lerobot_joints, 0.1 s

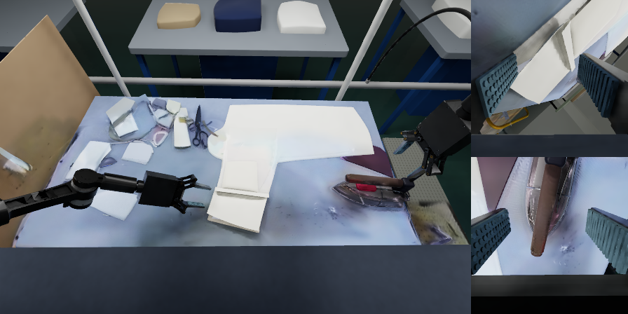R joints -1 11 -95 90 88 101, 450 -494 209, 1 0 -100, -100 -10 -1, 72. L joints 45 35 -85 35 -37 158, 420 110 53, 9 -82 -57, 69 -36 63, 59. Torso joints 351. Base. Head 0 57. Camera 112 -1 771, 55 0 -84, -1 -100 -1
{"right_j1.pos": -1.3, "right_j2.pos": 11.3, "right_j3.pos": -94.8, "right_j4.pos": 89.8, "right_j5.pos": 88.4, "right_j6.pos": 100.6, "right_grip.pos": 85, "left_j1.pos": 44.6, "left_j2.pos": 34.7, "left_j3.pos": -84.7, "left_j4.pos": 35.2, "left_j5.pos": -36.5, "left_j6.pos": 158.4, "left_grip.pos": 69, "t1.pos": 350.9, "forward.pos": 0.0, "left.pos": 0.0, "turn_left.pos": 0.0, "pan.pos": 0.0, "tilt.pos": 57.3}

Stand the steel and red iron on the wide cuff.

{"right_j1.pos": -5.0, "right_j2.pos": 12.3, "right_j3.pos": -93.5, "right_j4.pos": 88.9, "right_j5.pos": 85.2, "right_j6.pos": 109.4, "right_grip.pos": 82, "left_j1.pos": 43.3, "left_j2.pos": 30.7, "left_j3.pos": -86.0, "left_j4.pos": 34.0, "left_j5.pos": -39.1, "left_j6.pos": 159.1, "left_grip.pos": 71, "t1.pos": 350.9, "forward.pos": 0.0, "left.pos": 0.0, "turn_left.pos": 0.0, "pan.pos": 0.0, "tilt.pos": 57.1}
